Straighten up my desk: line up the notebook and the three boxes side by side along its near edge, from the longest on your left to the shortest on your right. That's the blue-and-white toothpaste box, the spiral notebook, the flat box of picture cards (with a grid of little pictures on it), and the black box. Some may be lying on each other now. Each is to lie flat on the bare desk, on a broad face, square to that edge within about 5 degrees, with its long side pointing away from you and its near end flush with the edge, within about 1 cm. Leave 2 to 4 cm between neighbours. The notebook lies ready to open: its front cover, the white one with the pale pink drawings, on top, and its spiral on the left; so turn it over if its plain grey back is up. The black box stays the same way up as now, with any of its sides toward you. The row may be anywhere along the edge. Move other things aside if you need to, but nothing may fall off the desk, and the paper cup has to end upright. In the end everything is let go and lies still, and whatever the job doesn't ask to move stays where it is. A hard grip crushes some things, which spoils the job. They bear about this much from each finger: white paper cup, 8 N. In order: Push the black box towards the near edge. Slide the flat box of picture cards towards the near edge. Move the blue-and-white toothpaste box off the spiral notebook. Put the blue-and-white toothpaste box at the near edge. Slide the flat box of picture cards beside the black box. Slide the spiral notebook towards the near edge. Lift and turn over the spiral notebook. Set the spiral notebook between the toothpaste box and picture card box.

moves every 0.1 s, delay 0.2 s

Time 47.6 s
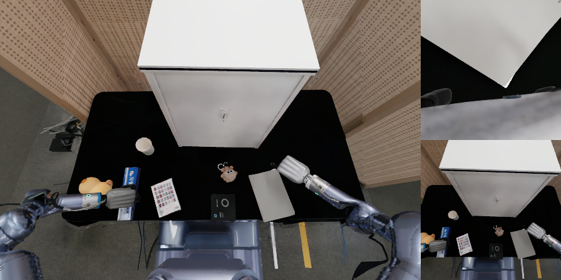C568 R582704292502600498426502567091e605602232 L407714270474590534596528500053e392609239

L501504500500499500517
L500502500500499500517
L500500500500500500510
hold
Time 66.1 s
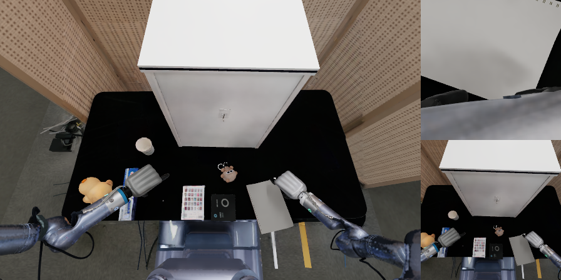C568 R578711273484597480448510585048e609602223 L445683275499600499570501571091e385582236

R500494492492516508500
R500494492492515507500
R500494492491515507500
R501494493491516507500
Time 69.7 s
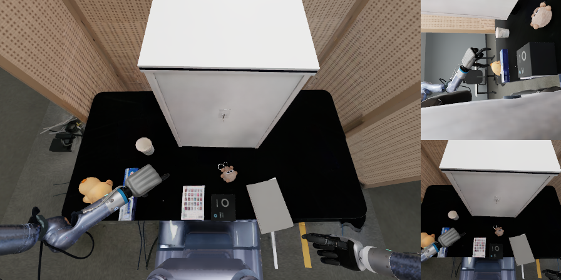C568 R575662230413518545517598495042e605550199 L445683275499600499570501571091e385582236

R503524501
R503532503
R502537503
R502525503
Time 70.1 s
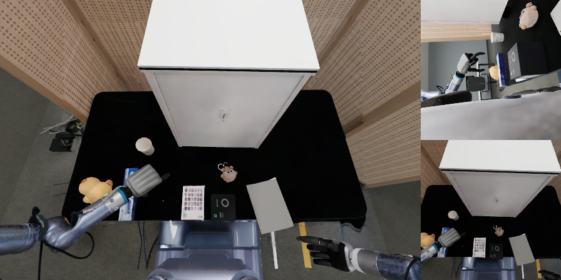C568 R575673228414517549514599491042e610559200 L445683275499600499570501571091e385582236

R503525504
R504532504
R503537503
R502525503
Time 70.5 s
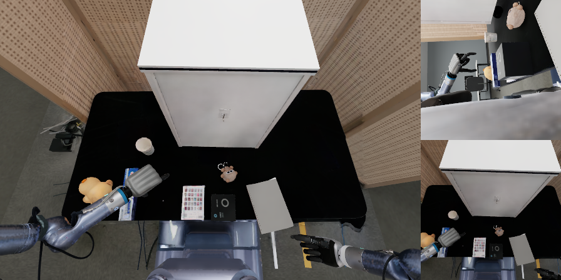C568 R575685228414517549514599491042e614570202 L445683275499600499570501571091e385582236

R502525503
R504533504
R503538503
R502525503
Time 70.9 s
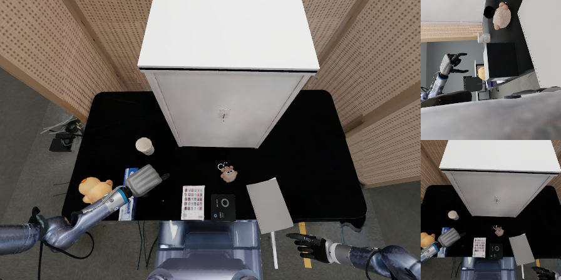C568 R575697228414517549514599491042e616581203 L445683275499600499570501571091e385582236

R502524503
R503528503
R502528503
R502522503
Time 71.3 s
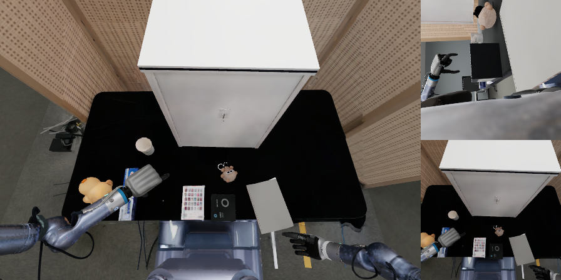C568 R575708228414517549515599491042e615593203 L445683275499600499570501571091e385582236

R503516504
R503513504
R503512504
R502510504
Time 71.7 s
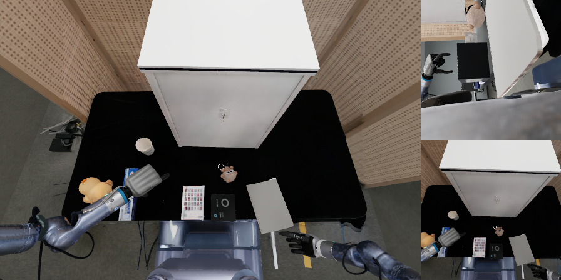C568 R575716228414517549514599491042e614601203 L445683275499600499570501571091e385582236

R502509504
R502508504
R503508504
R503508504
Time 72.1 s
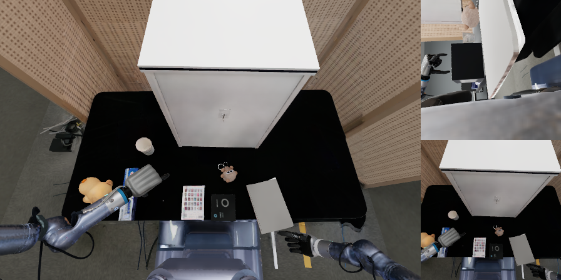C568 R575720228414517549514599491042e613605203 L445683275499600499570501571091e385582236

R503506504
R502503503
R503502503
R503501504
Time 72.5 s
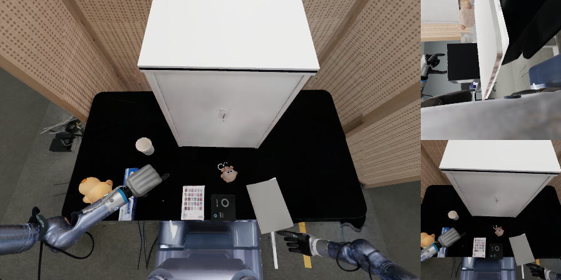C568 R575722228414517549514599491042e612607203 L445683275499600499570501571091e385582236

R503501504
R503501504
R503501504
R502501503
R501500502
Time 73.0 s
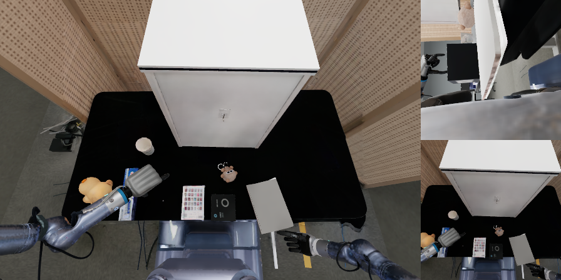C568 R575722228414517549515599491042e612607203 L445683275499600499570501571091e385582236

hold
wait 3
R494500503
R488500506
R486500506
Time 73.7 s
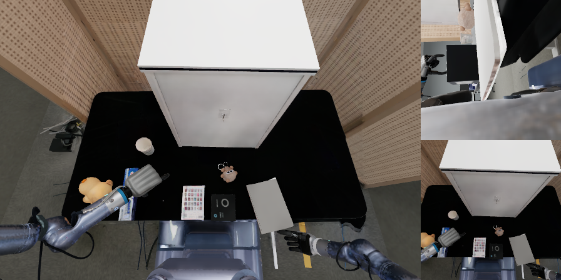C568 R575723230415517550515598492042e612607204 L445683275499600499570501571092e385582236

R489500504499500500500
R491500503
R494500500
R496500500
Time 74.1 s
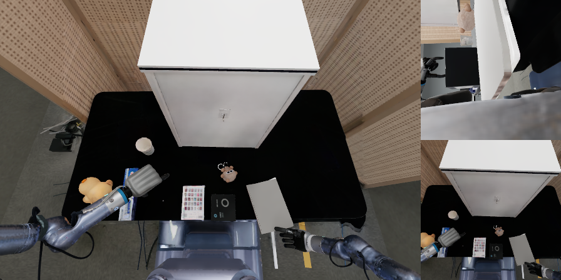C568 R570723232415517550515599491042e612607207 L445683275499600499570501571092e385582236

R495500501
R493500502
R493500502
R495500501
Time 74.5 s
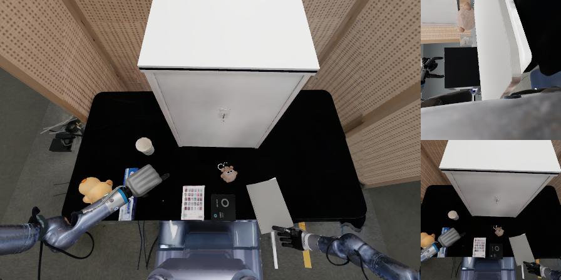C568 R568723233415517550515598491042e612607209 L445683275499600499570501571092e385582236

R497500500500500500461
R499500499500500500461
R499500498500500500491
hold
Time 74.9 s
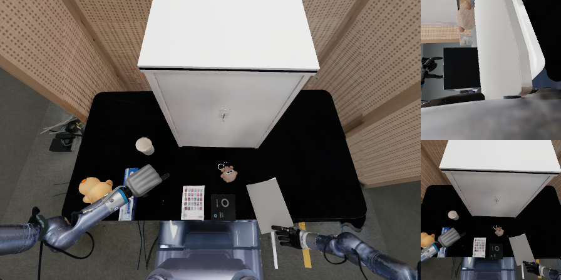C568 R567723234415517550515598492010e611607210 L445683275499600499570501571092e385582236

hold
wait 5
R500488500
R500477500
R498469504495503500497
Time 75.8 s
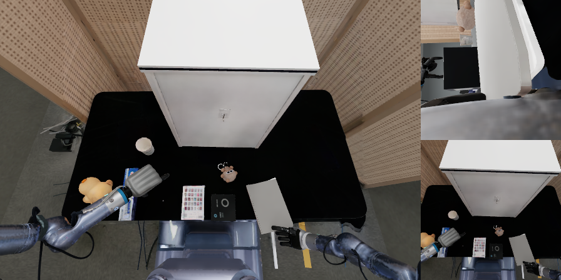C568 R566721233415517550515598491008e612604212 L445683275499600499570501571092e385582236

R495466507490507500497
R494476506493504500497
R494477505492504500497 L502498500497499498491
R492471506489507501497 L504496500494498496491
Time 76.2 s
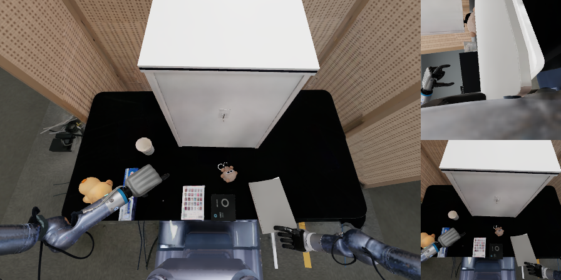C568 R565710234418522553514597482008e613593218 L445683275499600499570501571092e385582236

R492473507491504501497 L504496501496499497481
R492473506490505501497 L506494502494498495481
R490469508487507501497 L509492501490496492481
R490475507490505502497 L506492503493498494481
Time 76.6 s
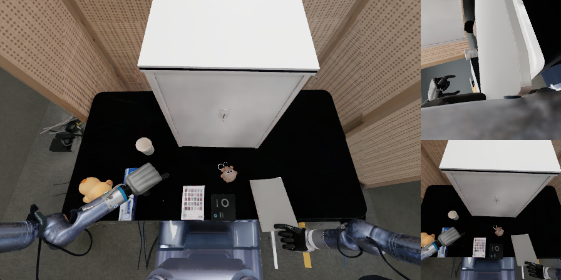C568 R562700236423529556511594467008e609582228 L447682274505600492568503574073e386580237

R489475507490505502497 L507492501491498494481
R488471507487508502497 L509491501488496491491
R489479507492505502497 L506494502493498495500
R489479506491505503497 L506494502493498495500
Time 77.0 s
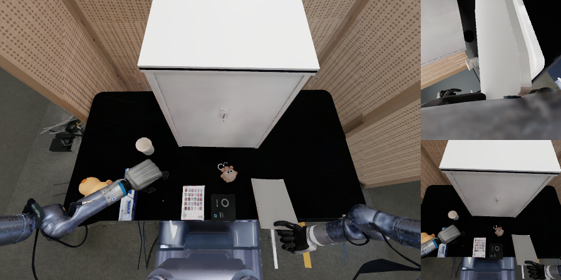C568 R559689238428538558505587450008e604573234 L451678275519596477564506577044e388576238

R487473508487508503497 L510491500489496491500
R489478509491505502497 L505494502493498495500
R489479509491504503497 L505495501493499495500
R487474510488507503497 L508493500489497492500
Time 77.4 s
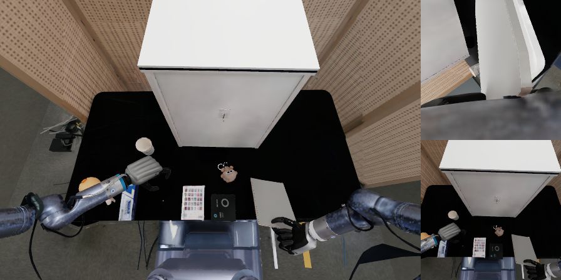C568 R554679241432544559497578437008e600567238 L454675275530589466560510579043e389574240

R489479509492505503497 L506495501493498494500
R488478509492505503497 L507496500493498494500
R485473512488508504497 L510494500489496491500
R486477511491505504497 L508495501492498494500
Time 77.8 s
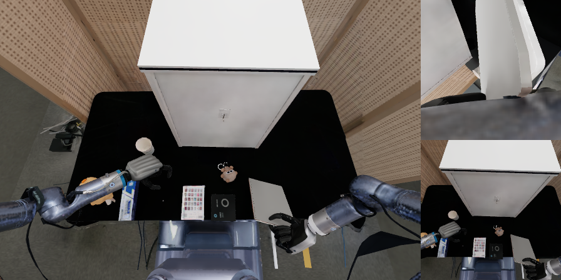C568 R549670243436552557488566426008e596563240 L457672275542579456557515581043e391574242

R487478511491505504497 L507495500492498494500
R484474513489507505497 L509493500489497492500
R485478511492505505497 L507496500493498494500
R485478511491505505497 L508495500493498494500
